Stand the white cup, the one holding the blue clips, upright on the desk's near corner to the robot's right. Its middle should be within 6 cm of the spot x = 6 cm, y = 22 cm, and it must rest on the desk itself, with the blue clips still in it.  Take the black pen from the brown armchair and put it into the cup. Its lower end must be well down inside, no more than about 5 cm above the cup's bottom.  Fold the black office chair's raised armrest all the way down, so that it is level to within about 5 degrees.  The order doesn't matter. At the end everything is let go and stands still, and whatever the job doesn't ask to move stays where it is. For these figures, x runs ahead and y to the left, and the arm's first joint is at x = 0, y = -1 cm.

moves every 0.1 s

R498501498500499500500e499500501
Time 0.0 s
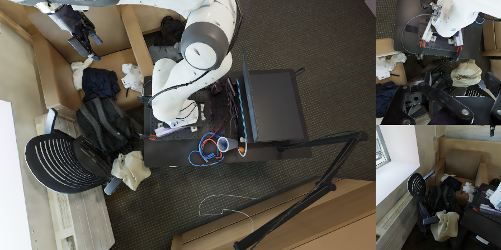C578 R422642352530593477516472405088e513588334

R492503490500496501500e498499503
R484506478500490502500e494498505
R474511462500484503500e491497508
R466516445500477504500e486495510
R462522428499471505500e482494512
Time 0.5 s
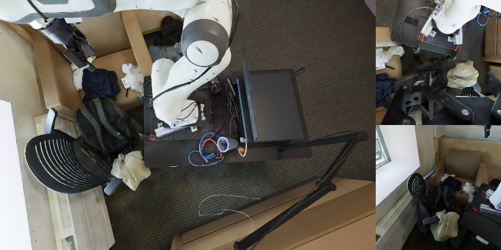C578 R416644344530594482528473408088e511587336

R464527412499466506500e478493513
R471531397498462507500e476493512
R483535383497458507500e474493511
R499539372495454507500e473493509
R519543365494451506500e472493506
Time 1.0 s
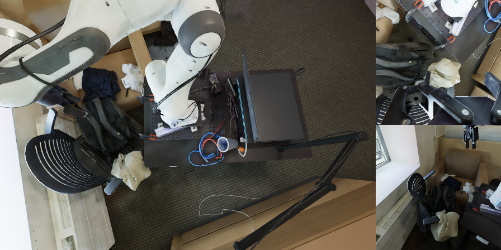C578 R408656298528596496574476437088e501584341

R519531406495465504500e480495503
R535534406495464504500e481495501
R553537400493459504500e480496500
R582545386491451504500e478496499
R568536417494463503500e484497498
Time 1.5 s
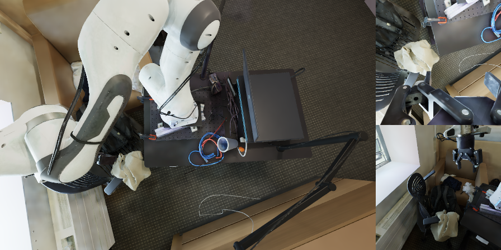C578 R428670257523597505596478485088e493582341

R585540425494462502500e484497495
R601543433492458501500e485497493
R630549436491451500500e485497492
R601538457493463500500e489498493
R610540473494462500500e491498492
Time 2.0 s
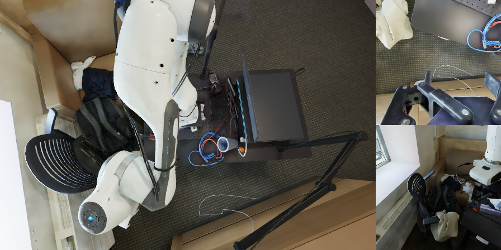C578 R470686235517598509591481537088e487581338

R617541487493460499500e492498492
R637547501492454498500e493498491
R603536507494466498500e496499493
R601536522494466498500e498499494
R598535534493464497500e499499495
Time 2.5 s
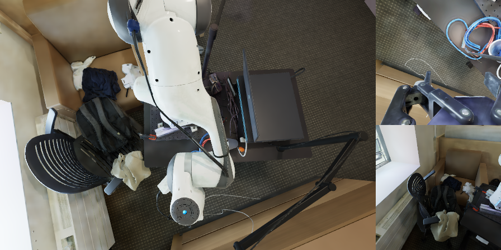C578 R514700237513599511562484576088e485580335

R606538549493460497500e500499495
R606540563493459497500e501500495
R593537571494461497500e502500496
R576533571494464497500e502500497
R559529567495468496500e503500498
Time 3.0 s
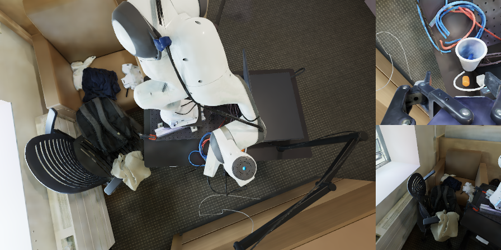C578 R551714263509599510518488598088e486580334

R544524559495473496500e503500499
R532520550496477497500e502500499
R522515537496482497500e502500500
R514510524497488497500e501500500
R508505511498493497500e501500500
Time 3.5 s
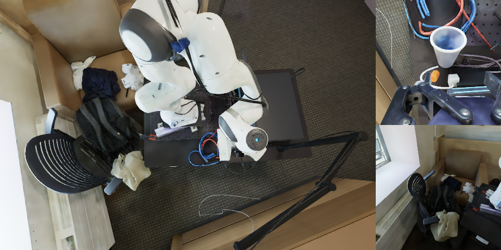C578 R562720281509599509493492599088e487580333

R503502503499496498500
R502501499499498498500
R502501498
R502501498
R502501498
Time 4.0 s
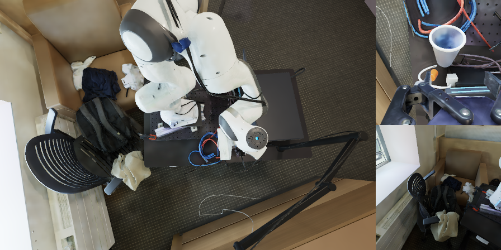C578 R562720282509599509492492599088e487580333

R501501499
hold
hold
hold
hold
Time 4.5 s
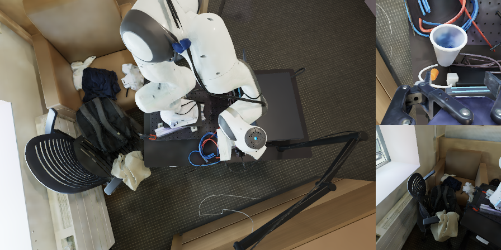C578 R562721282510599508491493599088e487580333

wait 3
R497510498
R495520497
R492536496501501500500
R492548496501502500500
R496556498
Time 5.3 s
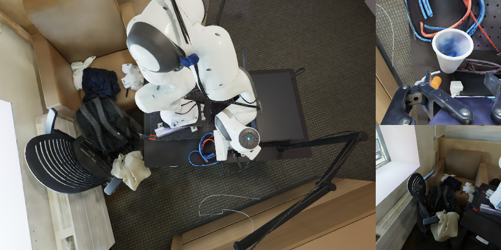C578 R560729280511599506492495600088e491581327

R501560501
R505557503
R500500500500500500500
R500500500
R499497501
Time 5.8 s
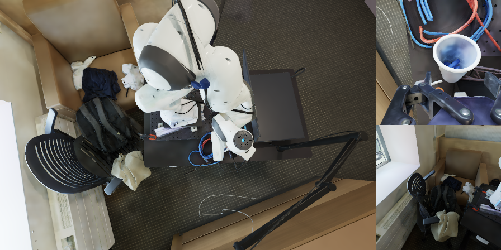C578 R558736280511599506493495600088e496582318

R499497501
R499500501499499501500
R499504501498498501500
R498510501496496502500
R498516502494495503500
R501523503495496503500
R503527504497498503500
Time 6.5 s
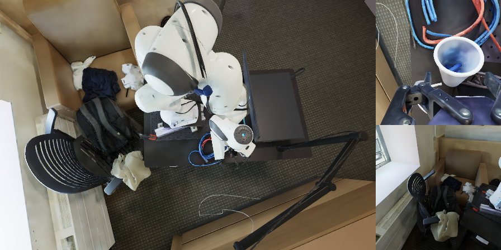C578 R558739280509600500486501599088e498583315

R505529504
R506530502
R508526502
R509522500
R508517499
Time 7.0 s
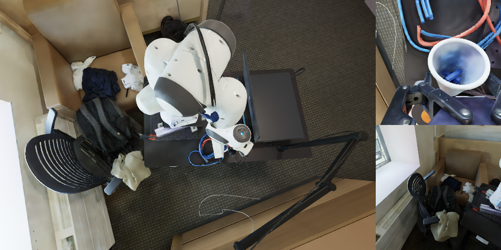C578 R559748282508600500485501599088e504587305

R506513497
R504509497
R503505496
R503503496
R503502496
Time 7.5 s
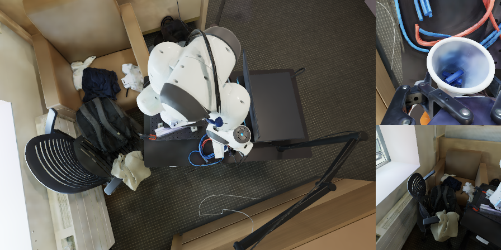C578 R560750282508600500486501599088e507588303

R503502497499502501460
R502502498500501501460
R501502499500501500460
R500501499500501500460
R499501499500500500460
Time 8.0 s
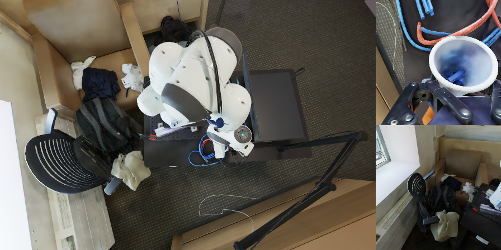C578 R561750281508600499487502599072e507589302

R499501500500500500460
R499501500500500500460
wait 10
R498491498500501501490
R496482496500502502490
R492467492500505503490
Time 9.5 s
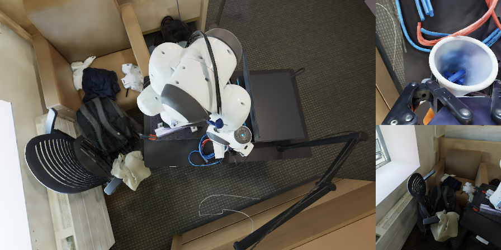C578 R560750281508600500489501599072e506588303

R489452487500506504490
R479438481500510506490
R470429478499513508490
R456436478501521511490
R446446479503527513490
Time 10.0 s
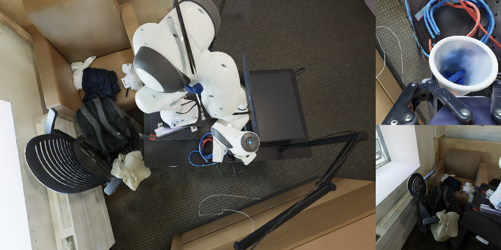C578 R552734273499600502508498600072e494582317

R439461481505532515490
R438472483506535515490
R439479484508536515490
R440482485509536515490
R442484487510536515490
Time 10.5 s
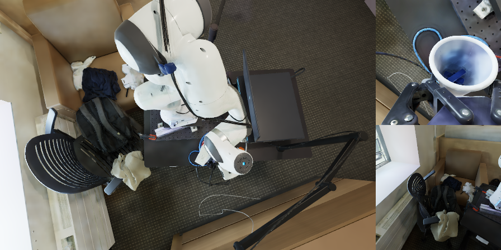C578 R530727266484598516551494586072e488580324

R444486489511536514490
R446489493513536512490
R448493496515536510490
R450496499517536509490
R452498501518536507490
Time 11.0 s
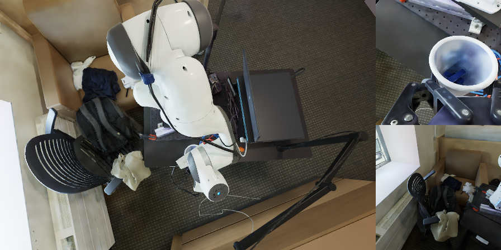C578 R510725264484592536582493556072e486580319

R454500504519536505490
R456501506519536504490
R459502508520537502490
R463502509520537500490
R466502510520537499490
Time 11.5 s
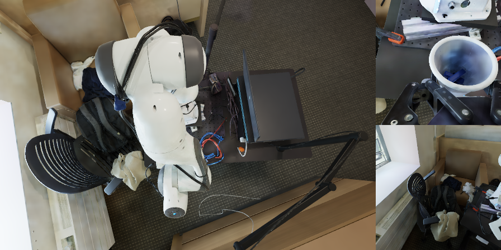C578 R488728266502580560599492507072e481583303

R467502509520537498490
R467502508520537498490
R468503506520538497490
R469511505520537497490
R470518503519536496490
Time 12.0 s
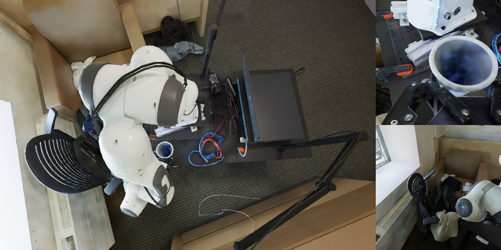C578 R470733271532566568592497460072e471589289

R483528500514526496490
R496535496510516496490
R508530492506508496490
R513525489503504496490
R514515488500502497490
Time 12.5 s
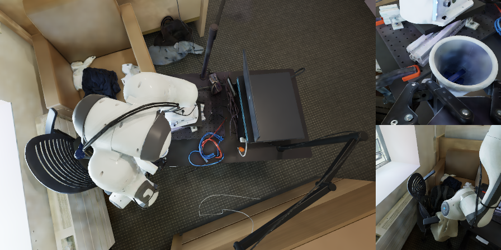C578 R464746273544558569583502445072e463600275

R513508488499502497490
R514501488498502496490
R514497488498502496490
R514497488498502496490
R514497488498502496490
R514497488498502496490
R513497488498502496490
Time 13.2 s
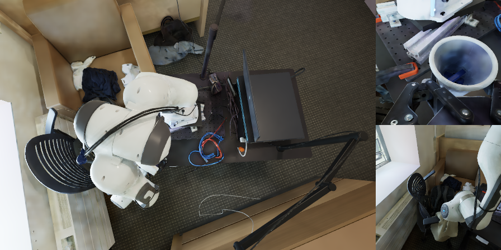C578 R465748272545557569583502444072e463602272

R511497490498501497490
R507497495499501497490
R503497499
R500496502
R499496502
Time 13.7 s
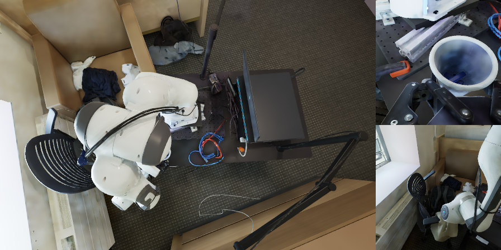C578 R468748270547557567583499444072e463602272

R500496502
R501497502
R501497501
R501498501
hold
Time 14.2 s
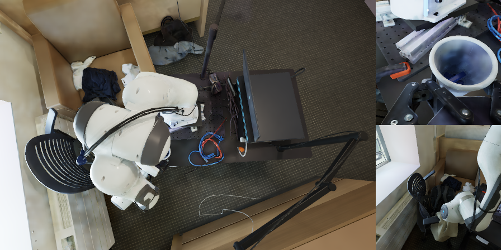C578 R468748270548556568582499443072e463602272

hold
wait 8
R500499500499499501517
R500499500499499501517
R500499500500499501517
R500499501500500501510
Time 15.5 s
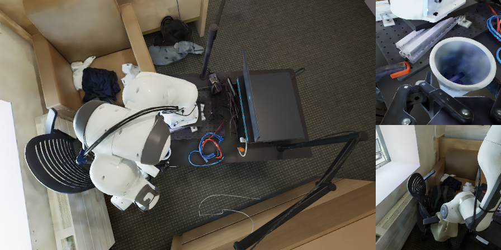C578 R468747270547557567582498443087e463602273

R495494496
R491488490
R484478480
R476470471
R464461466500502503500
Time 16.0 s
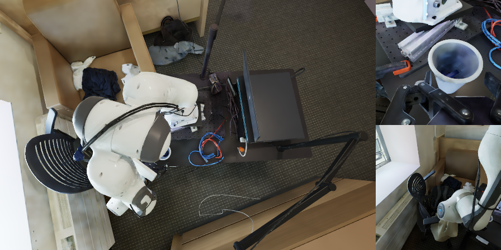C578 R465741264548557567582497444088e463600275

R456454465500504505500
R446447469499508509500
R439442474498511512500
R432441484497515514500
R428442491496517516500
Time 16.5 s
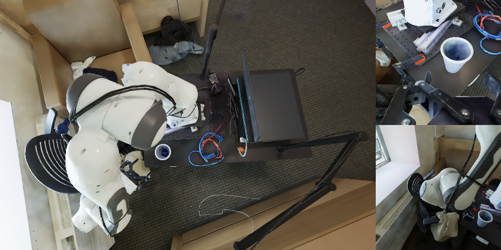C578 R446721253549565558575503434088e461594284

R424450503496518517460
R421457512496519517460
R420466521496519517460
R419473527496519517460
R418479531496519518460
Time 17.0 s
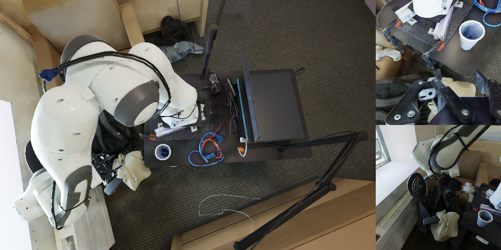C578 R417705259547578541556510418053e459587299

R417484532496519519460
R416489533496519519460
R416493535496518518461
R415497537496517518470
R414501539497517517479
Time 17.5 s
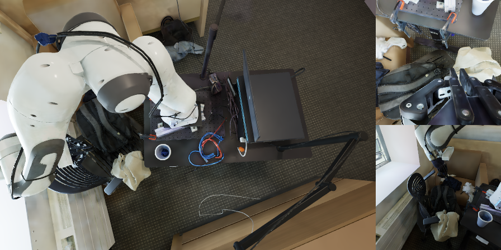C578 R390700271539589525534511407012e457585307

R414505540497516516488
R413508542498515516500
R412515542498514514500
R412519542498513513500
R411524542498512512500
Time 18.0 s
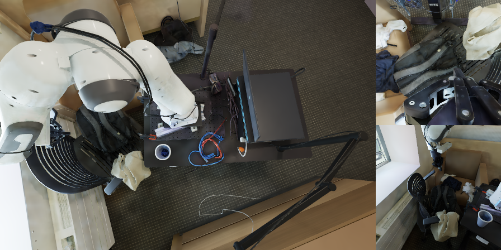C578 R362700288526596512511509401000e451586309

R411528544498511512500
R411530545499510511500
R411532546499509511500
R410533547499509511500
R409533548499509511500
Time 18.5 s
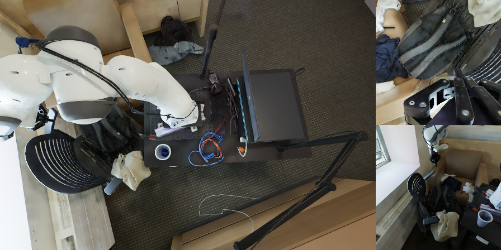C578 R331707307512599502491503400000e435596304

R414532545500508510500
R418532542500507510500
R428530533500505508500
R437528526500503507500
R454522515500501505500
